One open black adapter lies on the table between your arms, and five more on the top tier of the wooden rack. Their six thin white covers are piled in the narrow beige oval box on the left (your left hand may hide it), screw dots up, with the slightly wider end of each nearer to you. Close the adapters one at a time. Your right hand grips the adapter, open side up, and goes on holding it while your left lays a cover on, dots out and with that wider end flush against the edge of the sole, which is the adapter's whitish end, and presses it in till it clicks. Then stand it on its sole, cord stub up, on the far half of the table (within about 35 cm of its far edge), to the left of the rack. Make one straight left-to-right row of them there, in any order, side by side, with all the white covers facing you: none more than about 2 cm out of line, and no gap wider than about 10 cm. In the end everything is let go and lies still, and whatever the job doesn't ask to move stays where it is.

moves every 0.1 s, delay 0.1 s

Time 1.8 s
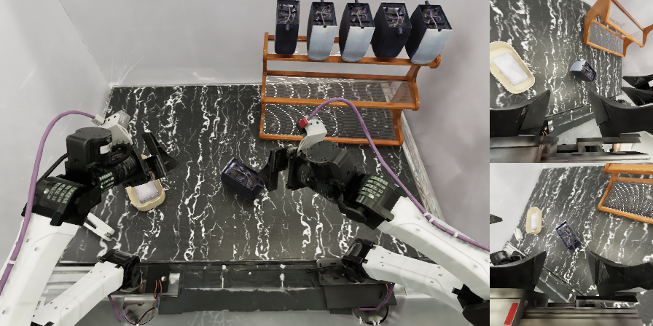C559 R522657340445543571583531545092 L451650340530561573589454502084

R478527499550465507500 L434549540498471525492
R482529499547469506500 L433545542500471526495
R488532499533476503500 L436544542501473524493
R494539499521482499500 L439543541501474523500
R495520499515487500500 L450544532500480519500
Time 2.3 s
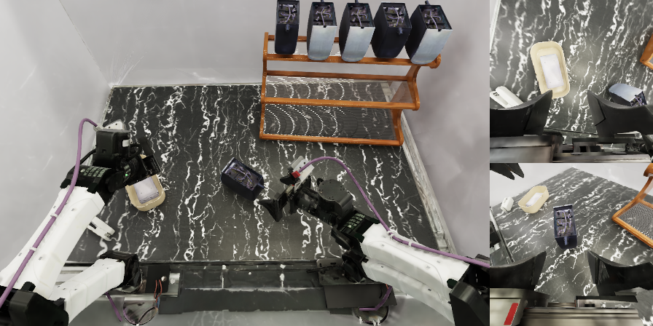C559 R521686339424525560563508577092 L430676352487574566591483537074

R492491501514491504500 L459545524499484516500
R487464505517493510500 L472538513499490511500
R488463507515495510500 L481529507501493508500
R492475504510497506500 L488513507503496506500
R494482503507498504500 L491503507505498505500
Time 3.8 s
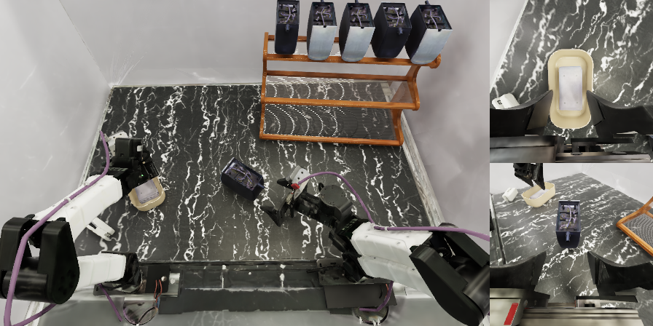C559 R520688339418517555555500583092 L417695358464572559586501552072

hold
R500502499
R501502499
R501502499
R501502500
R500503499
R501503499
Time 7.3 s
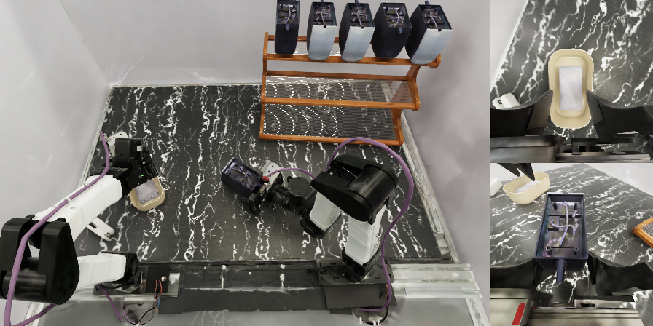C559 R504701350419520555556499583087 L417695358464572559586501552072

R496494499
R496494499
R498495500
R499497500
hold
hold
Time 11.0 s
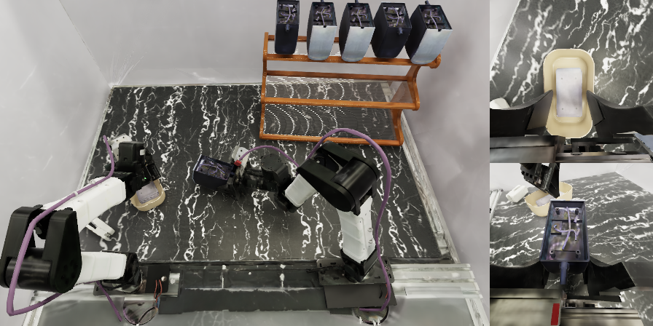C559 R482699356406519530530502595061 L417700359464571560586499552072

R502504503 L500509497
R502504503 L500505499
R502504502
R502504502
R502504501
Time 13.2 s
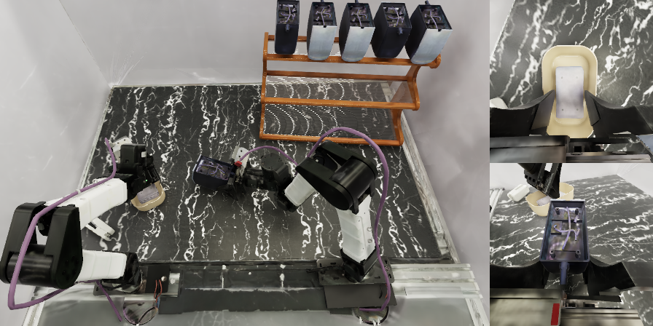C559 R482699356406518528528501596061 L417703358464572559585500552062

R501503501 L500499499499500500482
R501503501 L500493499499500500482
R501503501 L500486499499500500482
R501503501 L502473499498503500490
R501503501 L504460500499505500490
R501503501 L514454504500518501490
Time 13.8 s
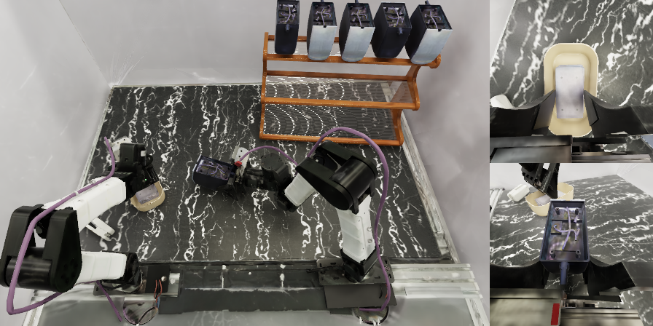C559 R482699356406518528528501596061 L417700357464574557585502552059

R501503501 L523455505499531501490
R501503501 L536465502497547501490
R501503501 L545472501497557501490
R501503501 L549473501498560500490
R501502501 L549471502500560500490
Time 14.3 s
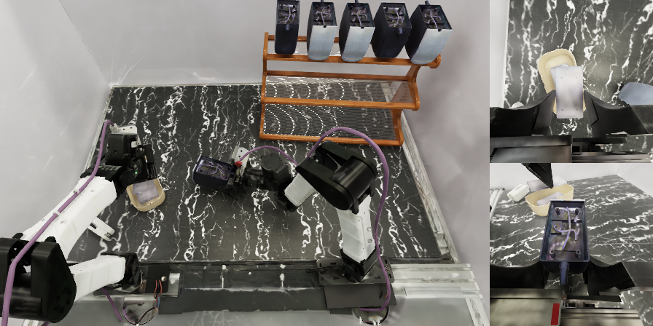C559 R482699356406518528528501596061 L425688357486575565598503518059

R501503501 L546468503502558499490
R501503501 L544467503503557499490
R501503501 L543470502504557498490
R501503501 L542474502503556498490
R501503501 L541482501503556498490
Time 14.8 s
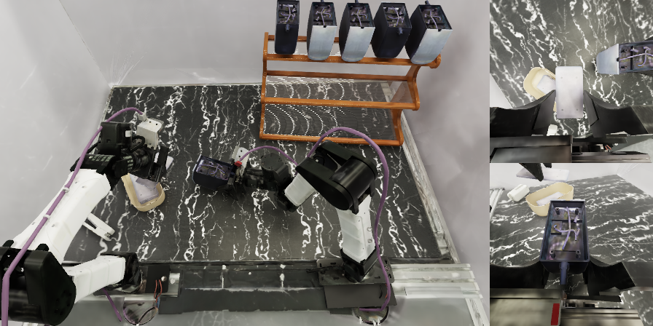C559 R482699356406518528528501596061 L438679357526576560590503457059

R501503501 L541486499503556498490
R501503501 L541488497502556497490
R501503501 L541488495502556497490
R501502501 L540488495501554496490
R501503501 L542489492500553495490
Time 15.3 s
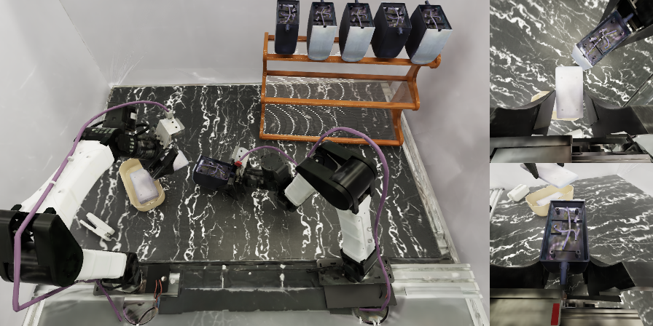C559 R482699356406518528528501596061 L448676358552579534551503414059

R501503501 L544489495500548494490
R501503501 L546490499500543493490
R501503501 L550493496500537492490
R501503501 L552496492500532492490
R501502501 L554499487499527492490
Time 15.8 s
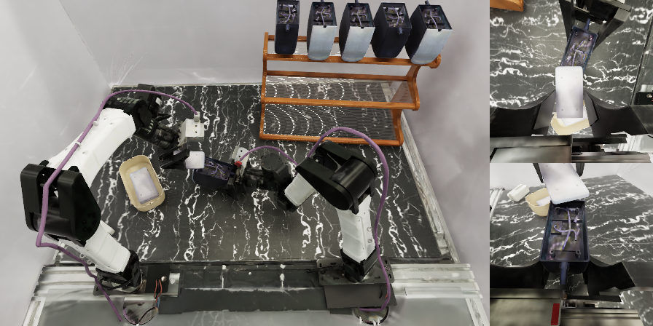C559 R482699356406518528528501596061 L462676360560580503502502400059

R501502501 L555499487498524492490
R501503501 L549498490498520492490
R501503501 L543498492497517492490
R501503501 L531499492497512492490
R501503500 L522495494497508492490
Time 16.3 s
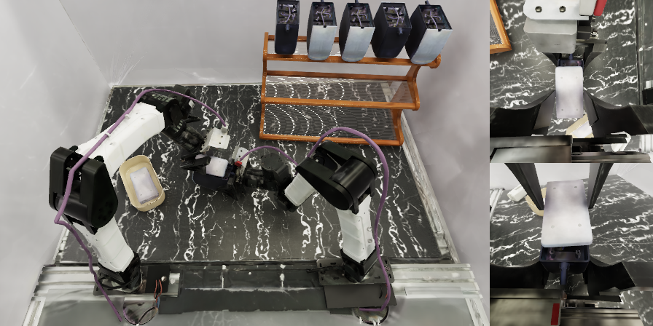C559 R482699356406518528528501596061 L478679357558580487477502403059

R501502500 L515492495497505492490
R501502501 L512490496498503492490
R501502501 L512491496497503492490
R501503501 L511492495497503492490
R501503500 L511492495497503492490
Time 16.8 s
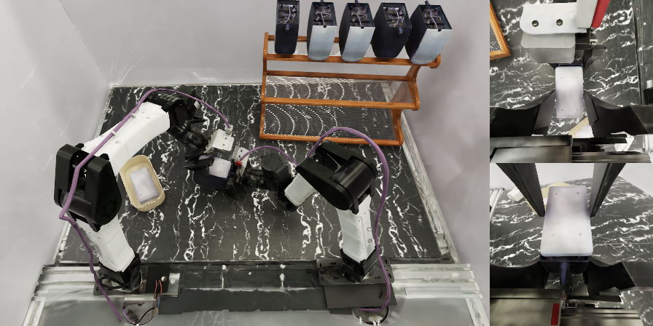C559 R482699356406518528528501596061 L479679357558580485474501404059

R501503501 L511493496497503493490
R501503501 L509494496498502494490
R501502500 L506496497498501495490
R501503500 L503498497499500497490
R501503501 L501499498
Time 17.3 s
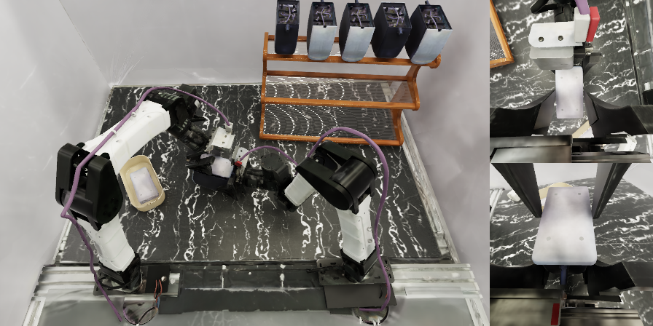C559 R482699356406518528528501596061 L482677356563576482472501404059

R501502501
R501503501
R501502501 L498501500
R501502501 L498501500
R501502501 L498501500
R501502501 L498501500
R501503500 L499501500
R501502501
R501502501
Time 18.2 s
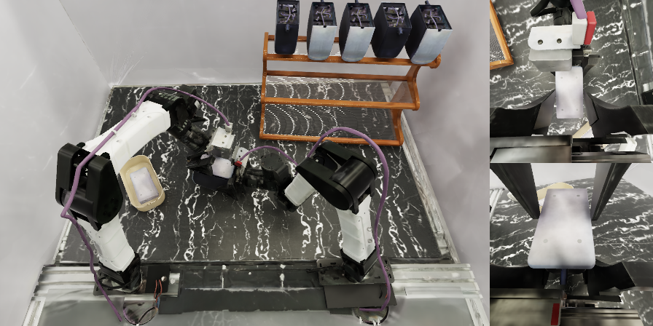C559 R482699356406518528528501596061 L482677356563575481472500404059

R501502501
R501502501
R501503501
R501502500
R501503501
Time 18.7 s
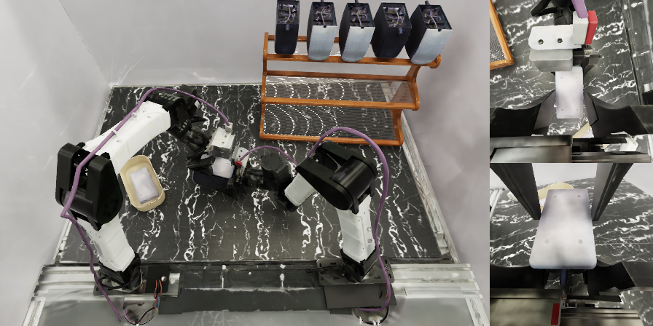C559 R482699356406518528528501596061 L482677356564575482472501404059

R501503501 L498501499499500501490
R501502501 L498502499
R501503501 L498504499498499501490
R501502501 L498507499497499502490
R501502500 L498509499497499502490
R501502501 L498510500497500502490
R501503501 L489524499493499501490
R501502500 L480538498490499501490
R501503501 L474548495489499506490
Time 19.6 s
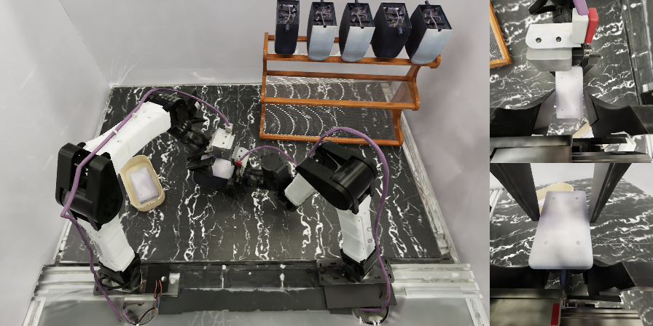C559 R482699356406518528528501596061 L482679355564575481472500404059

R501503501 L469553492488499512490
R501502501 L462560489487500521490
R501502501 L454569486486500528490
R501502501 L454566486486500528490
R502502501 L455564486487500528490
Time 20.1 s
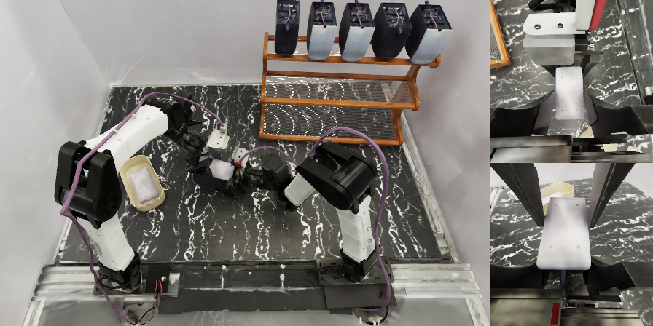C559 R482699356406518527528500596061 L482681356568570480473499404059

R502502501 L468544491490500519490
R502502501 L481526494493501510490
R502502501 L493509498496501502490
R502502501 L504493500499501494490
R502502501 L503494500499501494490
R502502501 L502495500499501495490
R502502501 L502499500497501496490
R502502501 L502502499496501496490
R502503501 L502502499496501496490
R502502501 L502501499497501496490
R502502501 L502501499497501496490
R502502501 L502501499496501496490
R502503501 L502501499496501496490
R502503501 L502501499496501496490
R501502501 L502501500497501497490
R502502500 L502501500498501497490
R502503500 L502501500
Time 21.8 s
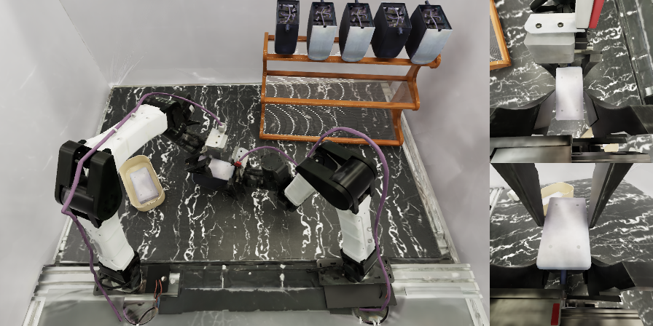C559 R482699356406518528528500596060 L482681356570568479472499404059

R502502500 L502501500
R502503500 L502501500
R502503500 L502501500
R502503500
R502503500
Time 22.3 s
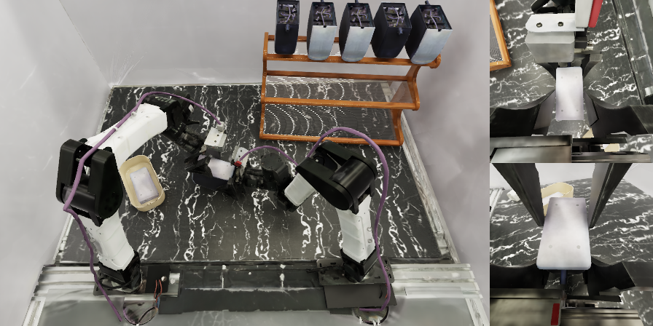C559 R482699356406518528528501596060 L482681356571567478472498404059

R502503500
R502502500
R502502500499501499527 L500501500499499501532
R501502500499501499527 L500501499499499501532
R502501500500500499524 L500501499499499501528
R497489494502496503500 L498499500
R502481489504494504500 L498500500
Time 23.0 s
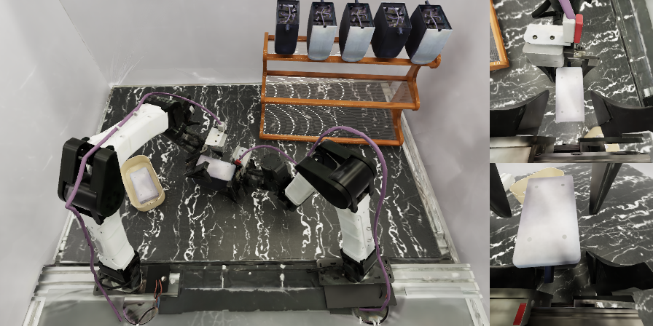C559 R485705358409526534535503593086 L482681356572566477472496404090

R512480486503494503500 L498502500501500503500
R531481478502492500500 L496504501501500505500
R543477473501490499500 L495506501502500508500
R553474473499490498500 L494508501503500511500
R557476474496491497500 L492508502504500514500
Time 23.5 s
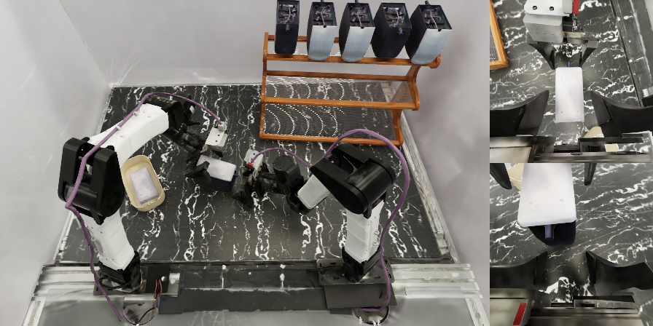C559 R498706354412533534537504593086 L482682355571567477473495404090

R550464485496496499500 L491508502505500515500
R542455494497500501500 L490506504506499515500
R529441511499510502500 L490504505507499514500
R520433525500520502500 L490503505508499514500
R511423537502525502500 L489502506509499518500
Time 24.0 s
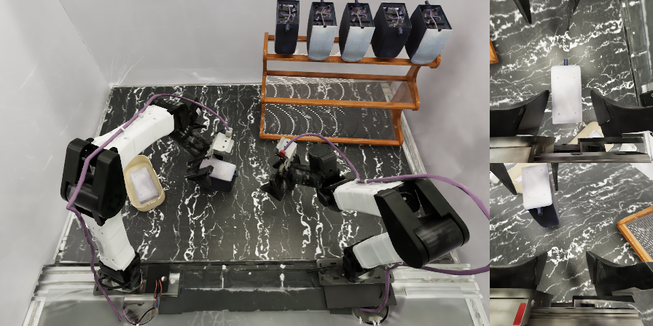C559 R520692357418537544548504588086 L481685354562575477472493404090

R510416544504530502500 L487502507510498522500
R510416542504530502500 L485502509512498529500
R509417538503530503500 L481502510514497535500
R507415536504530504500 L481503509514497539500
R508412536505530505500 L480505507513496541500
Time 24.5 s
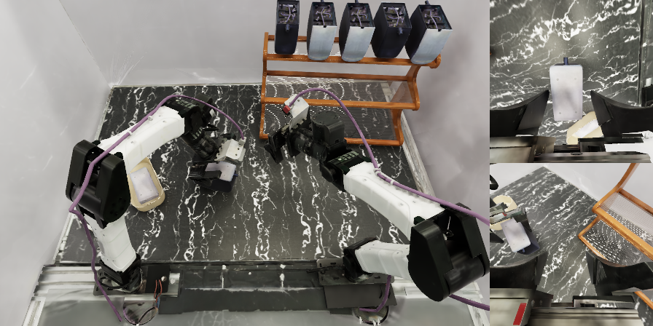C559 R526663375441535573577496564086 L481686355543589484472496404090

R510414539506533504500 L480508506513496541500
R513420543506536504500 L480507506513496540500
R509425547506537505500 L484507507513498537500
R505426549507537506500 L489507508512499533500
R501431547509533507500 L491509508512499531500
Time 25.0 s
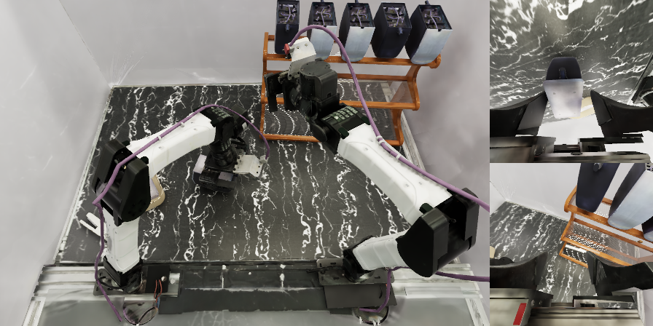C559 R530634393477529593596491526086 L482690354505600494472496404090

R499435542509530508500 L491510507511500529500
R499451526508521508500 L490506507510500524500
R497462514507514508500 L490502508509500520500
R495476501505506507500 L488496509508500514500
R491480497505501507500 L488492509508500510500
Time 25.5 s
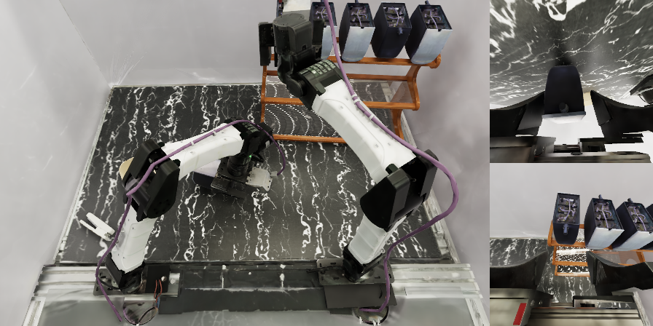C559 R533618409509522597599491493086 L484696353481598499472494404090

R487482496505498507500 L488491508507500508500
R485482496505497507500 L489491507506501507500
R484481496506496507500 L490492506505501507500
R483481497506496508500 L490492506505501507500
R485482497506496507500 L492492505504501506500
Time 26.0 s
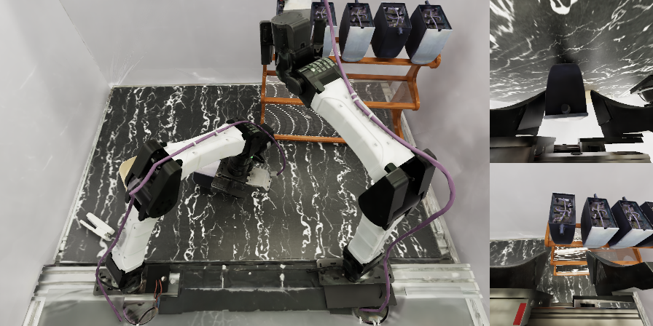C559 R533618408512523597599491490086 L483696354477597502473495404090

R490483499505497506500 L494494505504501504500
R495487501504498505500 L497495504503501502500
R497490501503498503500 L499497503
R498495501 L500498501
hold
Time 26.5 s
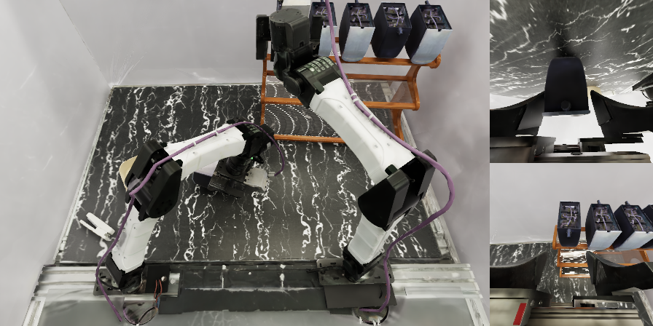C559 R530613408508519598600497492086 L481695355472596505473497404090

hold
R502501499
R502501499
R503501499
R503501499
R503501499
R502501499
R502501499
R502501499
R502501499
R502501499
R502501499
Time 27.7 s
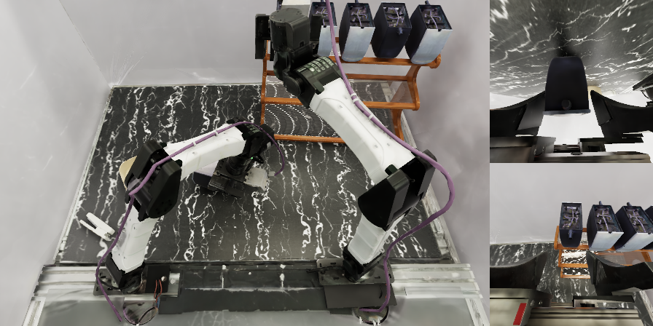C559 R529613408507518598600498493086 L481694355473596506473498404090

R502500499
R502500499
R502500500
hold
hold
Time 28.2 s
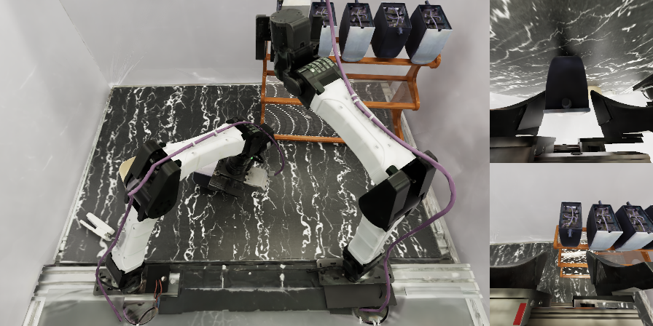C559 R529613408507519598600498493086 L481694355473596506473498404090

hold
R500500502 L500500500500500501460
R500500504501500500500 L500500500500500501460
R500501509502500501500 L500500500500500500461
R500502514503500501500 L500500499499500500481
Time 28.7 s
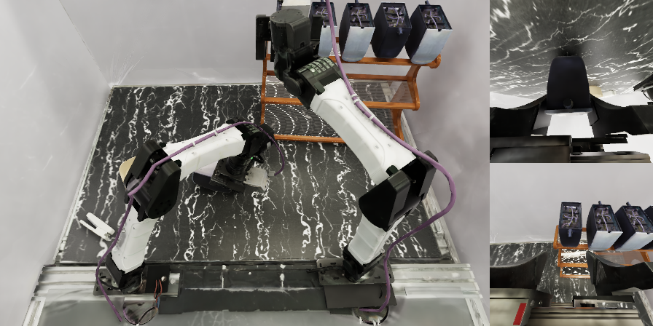C559 R529613408507518598600497493086 L481694356473596507472499404061

R501506518503500501500 L500493500500499500481
R500511521 L500486500501498499481
R498517523 L501466499505493493490
R495521526500499499500 L501445499509488487490
R494526528 L500424504517482477490
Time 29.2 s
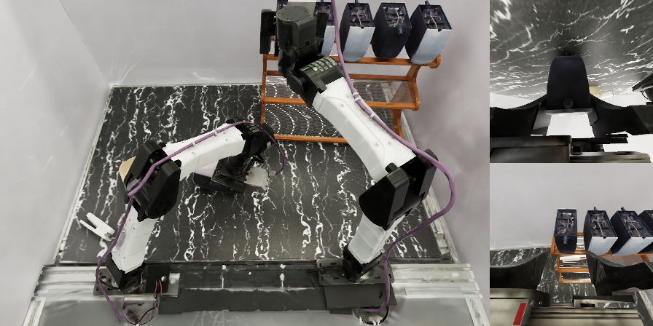C559 R532612412509514599600499491086 L481693355475597505474499403061

R493529529 L496406512525479471490
R494529529498498499494 L484409528532477464490
R494527529498498499494 L472424544536475460490
R495526529499498499491 L453450552534474461490
R495525529499498500495 L445466558533475461490
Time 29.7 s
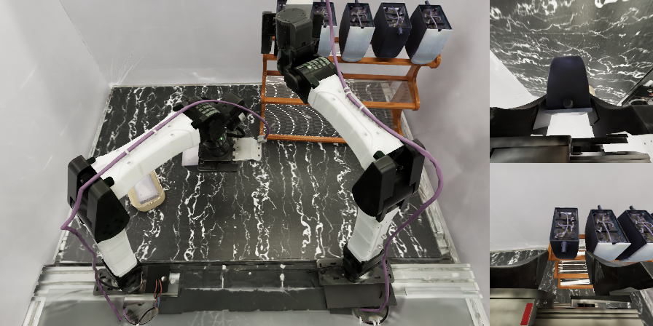C559 R533618420509514599600498491080 L476668357507596528502528404061

R495522528499499500494 L445471561534477461490
R496520526 L447465563538479460490
R495515523 L448455565542480460490
R495510519 L447447567545480460490
R495503514 L443441569547480461490
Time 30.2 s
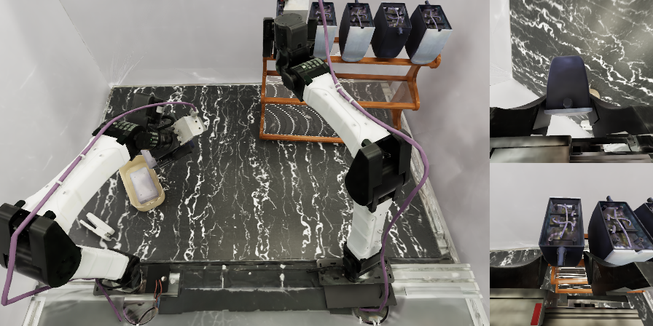C559 R533626426510517598600497491074 L446670367524581554549538421061

R495499511 L439437570548479463490
R495498509 L435433568550478464490
R495499509 L432427566552478466490
R495500509 L430423563553478467490
R495501509 L425423562553478467490
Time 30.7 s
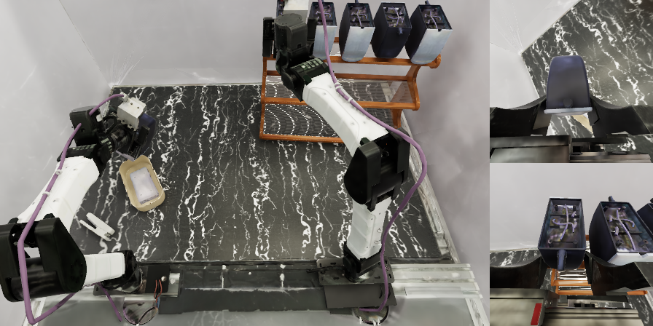C559 R533626428509517598600497491074 L420669380522551583587528460061

R496502508 L419433560552478470490
R498503505 L412441556550476472490
R499502502 L415451554547478479490
L422458552545481485490
R500498500 L439468551542486493490
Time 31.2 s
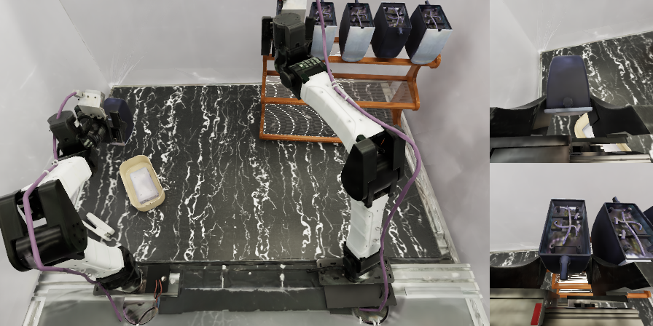C559 R532627430509516598600498492074 L400670393508527596599506490061

R500498500 L454476550539491499490
L466483548534494503490
L474484546530496506490
L479475541528497508490
L480462538527498510490
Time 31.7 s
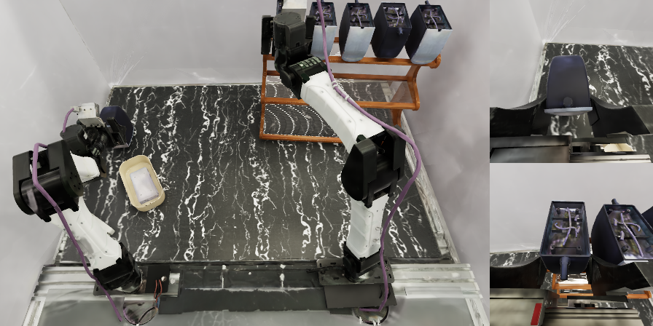C559 R532626430508515598600498492074 L390690404502520598600492500061

L482464529522497509490
L485470522518498507490
L488471517516498506490
L489471515515498505490
L490470514514498505490
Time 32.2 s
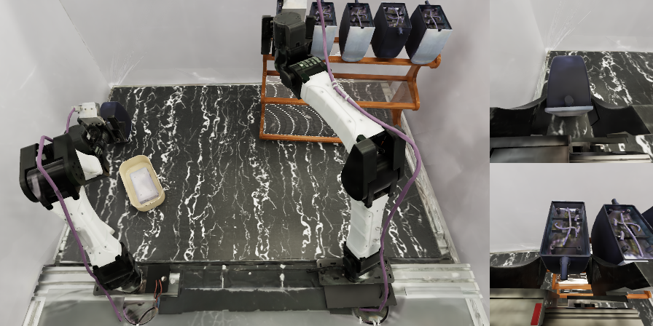C559 R532626430508515598600498492074 L388691410501513599600495500061

L490470513514498505490
L490470513513498505490
L490470513513498505490
L490470513513498505490
L491471511513499505490
L492471508512499505490
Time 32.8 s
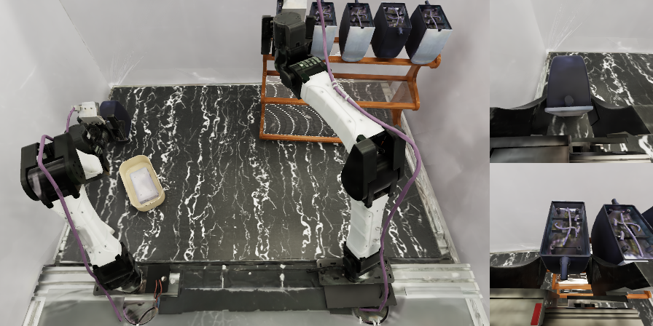C559 R532626430508515598600498492074 L387691411500512599600495500061

L494471506512499505490
L495471505511499505490
L496472505511500505490
L497472505511500505490
L497475504510500505490
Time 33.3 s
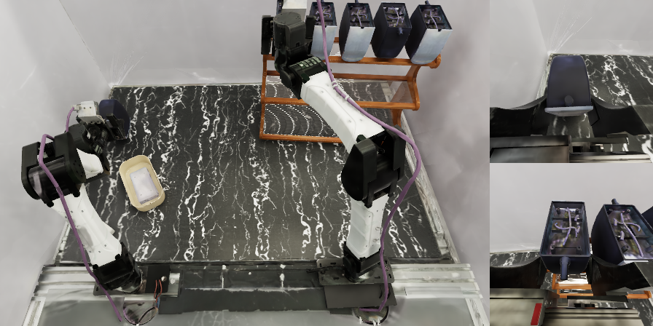C559 R532626430508515598600498492074 L386690412499509600600495501061

L499480503508500504490
L500486501505501503490
L500492500503501502490
L501496500
hold
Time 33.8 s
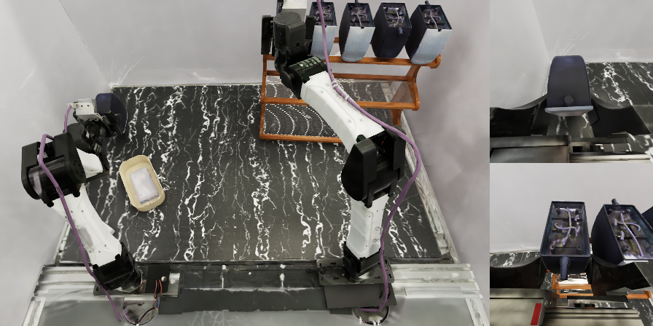C559 R532626430508515598600498492074 L385685413499501600600499501061

hold
hold
hold
R500500499499500500466 L500499500503500500490
R500500500499500500466 L500498500506500501490
R500500499499500500475 L500507499508500501490
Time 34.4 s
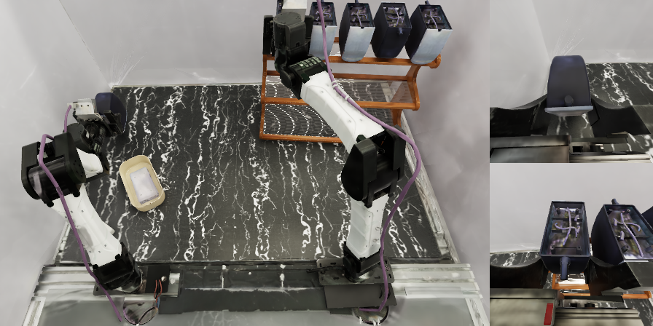C559 R532626430508516598600498492063 L385684414499500600600499501061

R500500499499500500481 L501519498507500500490
R500494499500500500481 L501530497504500499490
R500489499501500500481 L501534497500500497490
R501476499503500501490 L501524496500500498514
R501463498505501502490 L501512497502500499511
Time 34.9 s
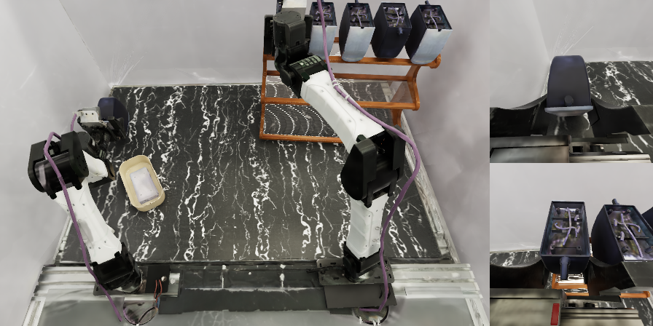C559 R532626430508517598600497492061 L385691414499496600600499501061

R501456486507501503490 L501505497502500500510
R501449475509501504490 L502521495496500497500
R504450453511503505490 L503535493491500495500
R505450432512505506490 L503541493489500494500
R503450414513505506490 L503540489488500493500
